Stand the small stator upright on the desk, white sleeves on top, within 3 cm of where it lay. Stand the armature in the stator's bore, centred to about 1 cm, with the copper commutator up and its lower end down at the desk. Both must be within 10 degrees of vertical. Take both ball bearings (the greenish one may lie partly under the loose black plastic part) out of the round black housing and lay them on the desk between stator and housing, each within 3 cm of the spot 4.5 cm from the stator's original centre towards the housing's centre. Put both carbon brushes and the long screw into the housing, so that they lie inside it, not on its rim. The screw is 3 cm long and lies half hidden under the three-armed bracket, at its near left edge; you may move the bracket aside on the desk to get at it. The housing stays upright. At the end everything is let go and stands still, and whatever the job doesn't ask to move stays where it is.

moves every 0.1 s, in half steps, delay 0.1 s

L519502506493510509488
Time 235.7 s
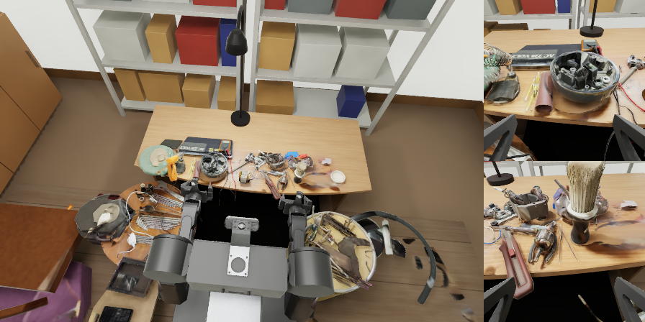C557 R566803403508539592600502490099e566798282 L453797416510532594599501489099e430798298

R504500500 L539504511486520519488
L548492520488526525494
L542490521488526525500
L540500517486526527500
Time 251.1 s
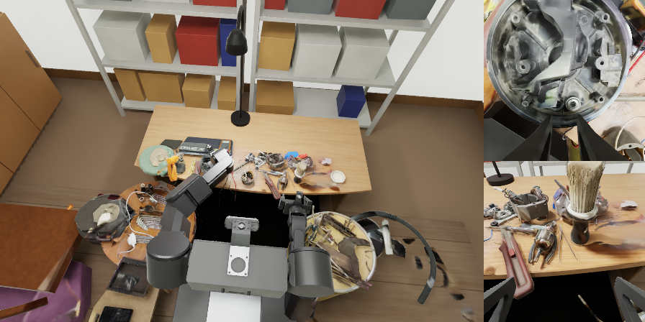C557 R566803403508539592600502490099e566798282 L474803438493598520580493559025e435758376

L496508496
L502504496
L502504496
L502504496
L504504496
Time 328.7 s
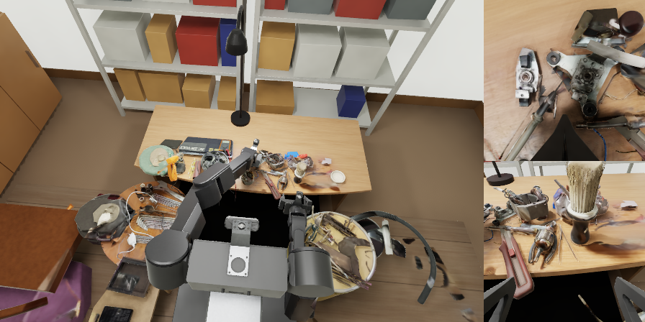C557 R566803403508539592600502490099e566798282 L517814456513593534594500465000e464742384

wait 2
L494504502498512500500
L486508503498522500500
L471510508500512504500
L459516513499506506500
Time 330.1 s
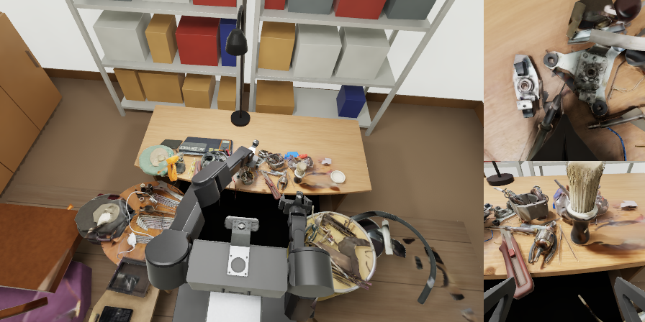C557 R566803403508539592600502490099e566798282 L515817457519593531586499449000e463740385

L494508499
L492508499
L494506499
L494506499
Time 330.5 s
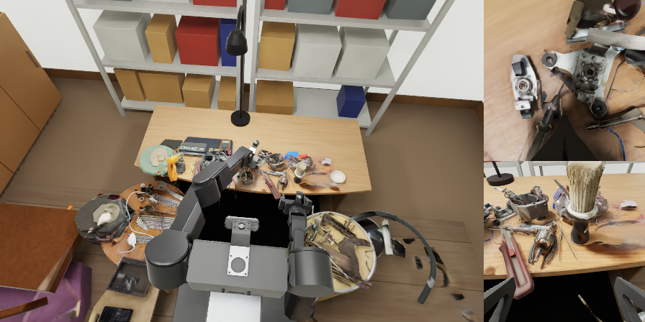C557 R566803403508539592600502490099e566798282 L515817457519593530586499449000e464740385

L498504498
L498504498
L500504498
hold
hold
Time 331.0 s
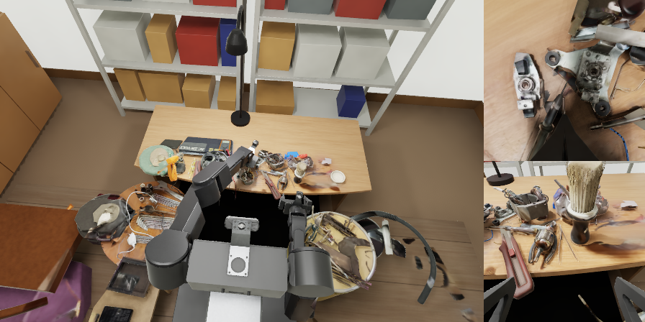C557 R566803403508539592600502490099e566798282 L514817458518594530586500449000e464740385

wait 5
L498506500
L496510498502500500500
L494512499
L496516496
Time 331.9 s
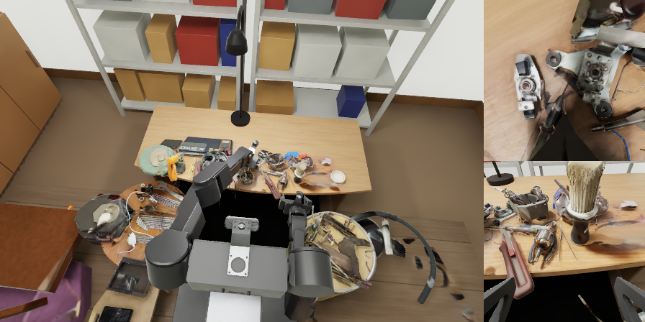C557 R566803403508539592600502490099e566798282 L514818458518593531586500450000e465740385

L496520496
L492520497
L496516494
L498510494
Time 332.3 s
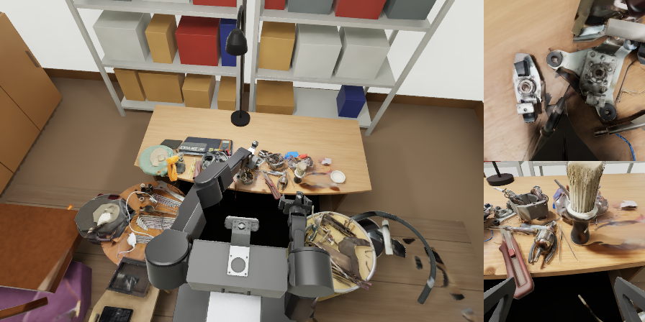C557 R566803403508539592600502490099e566798282 L514819458518593532586500449000e466741385

L499510492498498500500
L501510490496494500500
L507508485496494500500
L513504483494494500500
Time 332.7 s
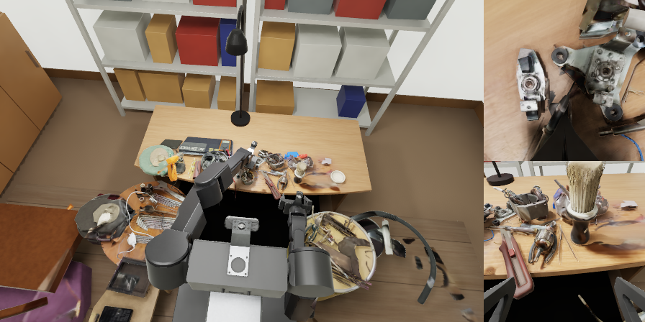C557 R566803403508539592600502490099e566798282 L512820458515594532588502453000e466741384

L517504483494496499500
L523502484496496498500
L523500484494496499500
L523502482494496497500
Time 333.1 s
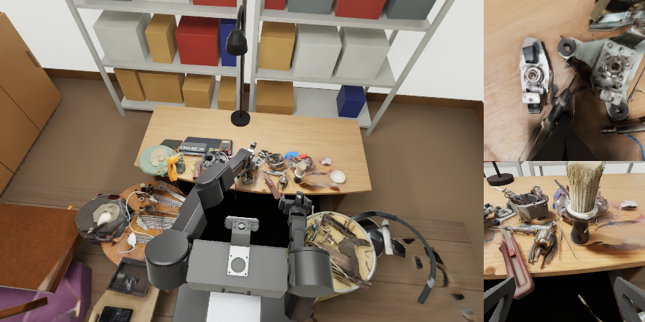C557 R566803403508539592600502490099e566798282 L512821456511595530590503457000e467741384

L513494491496496496500
L506486498
L510480503505500492515
L511478511511500489515
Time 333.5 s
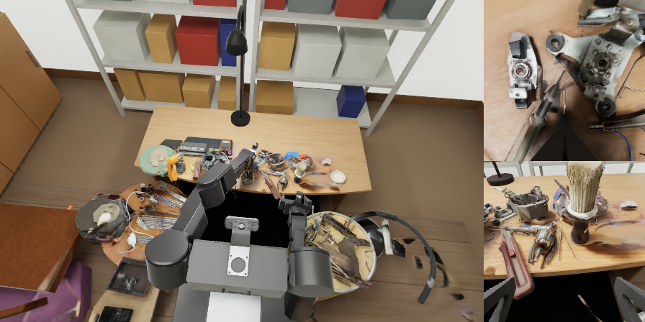C557 R566803403508539592600502490099e566798282 L515819455510595530591503459003e468741384

L504484506505502492513
L501494494
L505496494
L503498494
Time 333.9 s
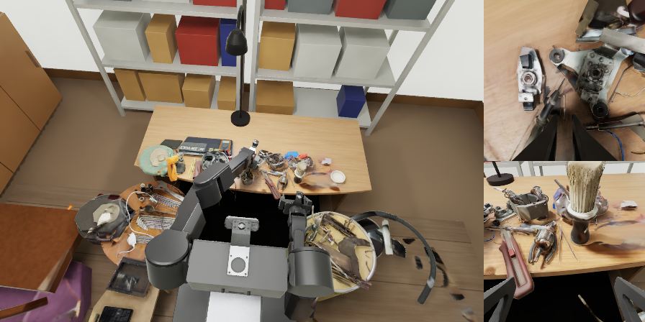C557 R566803403508539592600502490099e566798282 L515816457513594533591502459015e465741385

L500502496
L500502496
L498504496
L498504496
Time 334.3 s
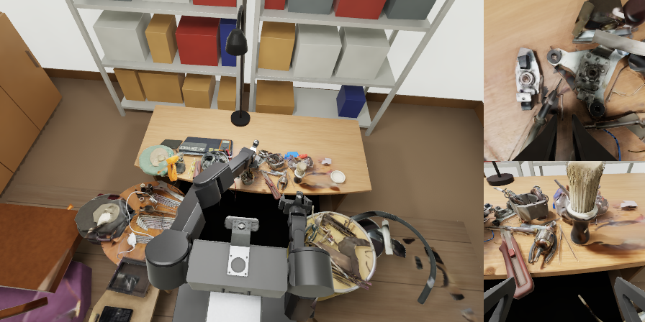C557 R566803403508539592600502490099e566798282 L515816456513594533591502458015e464742385

hold
hold
L504498500
hold
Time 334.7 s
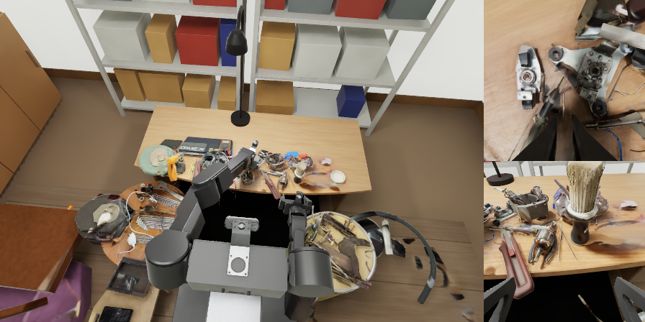C557 R566803403508539592600502490099e566798282 L515817456514594532591501459015e463742384

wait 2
L500506504502498500495
L500512506504496500495
L500512502
L500518498
L500518498
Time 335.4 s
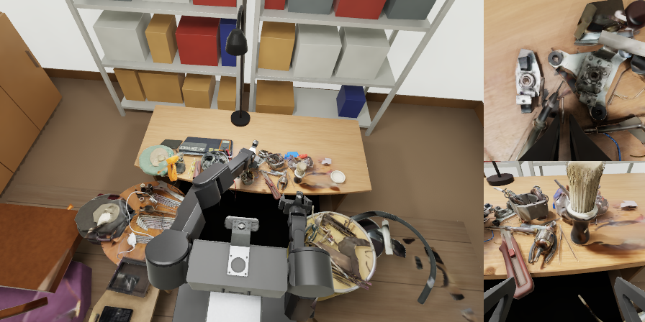C557 R566803403508539592600502490099e566798282 L516817457515593534591500459009e465742384

L496520498
L494520499
L494516499
L496510498
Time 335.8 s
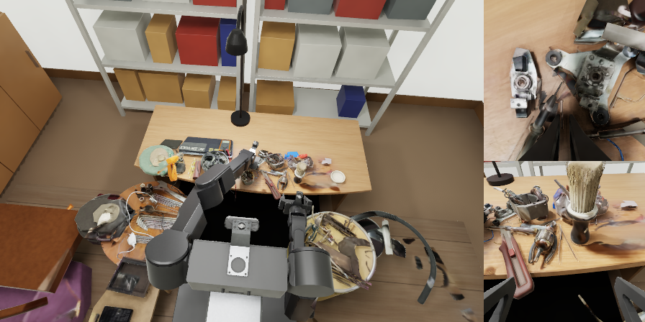C557 R566803403508539592600502490099e566798282 L515819457515593534591501459009e467742384

L498506498
L500506498
L500506498
L500504498
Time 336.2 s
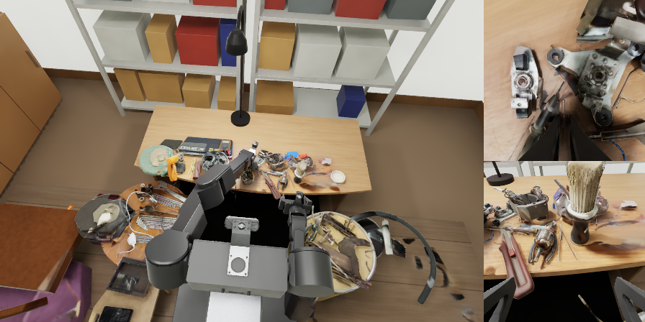C557 R566803403508539592600502490099e566798282 L515820457514593534592501460009e467742384

hold
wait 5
L500504500
L500508500
L500508500
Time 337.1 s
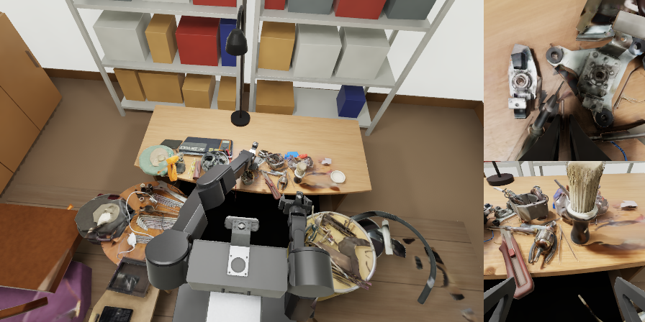C557 R566803403508539592600502490099e566798282 L515821457514593534592501460009e468742383

L498506498
L498506496500500500491
L498504496500500500491
L500504496
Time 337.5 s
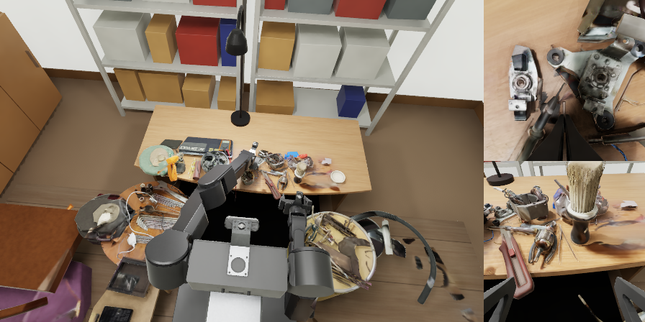C557 R566803403508539592600502490099e566798282 L515821458514593535592501461002e469742383

L500506496
L498506496
L498500498
L498492500
L498482500
L498472504
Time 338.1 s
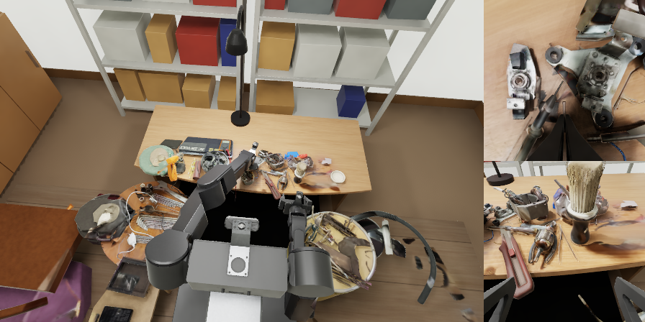C557 R566803403508539592600502490099e566798282 L515821457514593534592501460002e468742383

L501458510
L503448512
L507456513506504498499
L507468513506504498499
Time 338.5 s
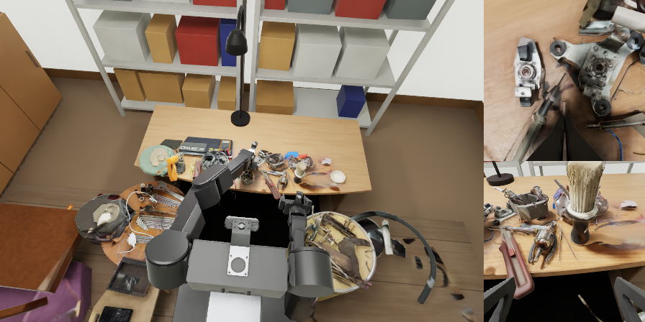C557 R566803403508539592600502490099e566798282 L514818455513594532592500461002e463743384

L505476514
L501476516
L499478516
L499478514
L499478514
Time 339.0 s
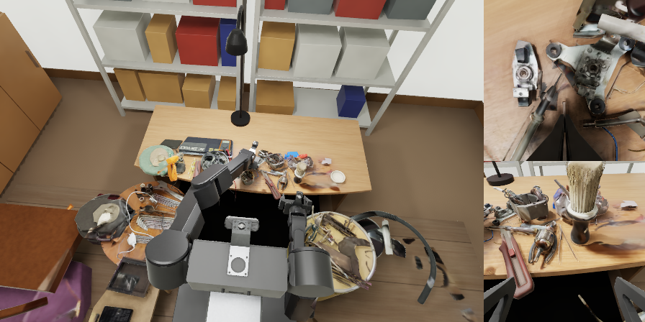C557 R566803403508539592600502490099e566798282 L515817455514594532592500460002e462743384

L501482512
L500492506
hold
hold
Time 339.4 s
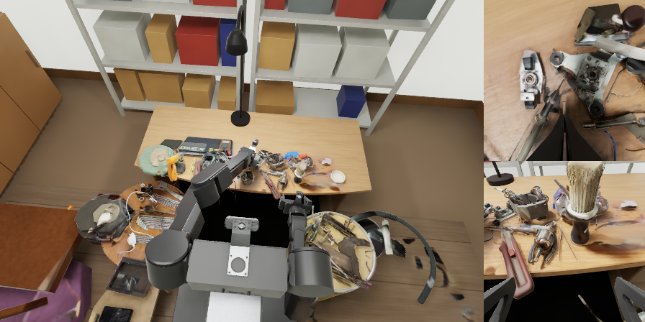C557 R566803403508539592600502490099e566798282 L515815457514593534592501460002e461742385

hold
L496480498
L492460497
L471452492498498500499
L455454486496496500499
L457466486498498498499
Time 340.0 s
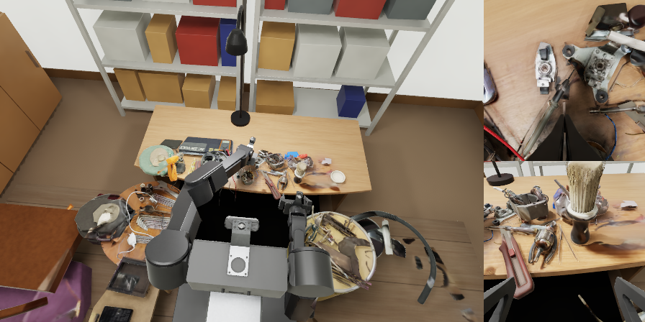C557 R566803403508539592600502490099e566798282 L510809455512594531593501463002e454741386

L456470482498498498499
L457472471496496500499
L460474473496498500499
L456474476494498500499
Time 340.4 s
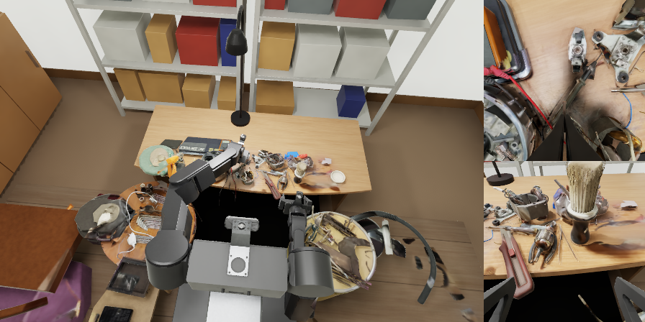C557 R566803403508539592600502490099e566798282 L498802453509595529595501468002e440741386

L450474474494496500499
L452476476496496500499
L448486476494496500499
L454494474494496500499
